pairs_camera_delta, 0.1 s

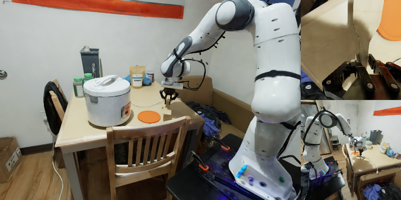R 124 20 1058, -8 91 41, -99 -13 9, 23. Camera 521, 6 -91 -41

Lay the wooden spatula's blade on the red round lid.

position x=-34 y=-5 z=-2 rotation rx=-1.7 ry=+12.3 rz=+4.4 grip=-23
